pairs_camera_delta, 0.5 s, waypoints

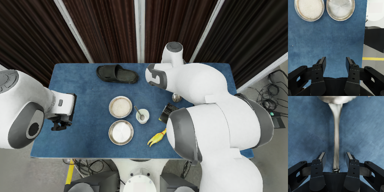R 129 -90 971, 0 36 93, -81 55 -21, 42. L -309 88 645, 1 37 93, -2 93 -37, 42. Camera 893, 0 -37 -93

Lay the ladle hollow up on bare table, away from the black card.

R: position x=+0 y=+2 z=-1 rotation rx=-0.2 ry=+0.1 rz=+0.0 grip=-4 | L: rotation rx=+0.0 ry=+0.0 rz=+0.1 grip=+1
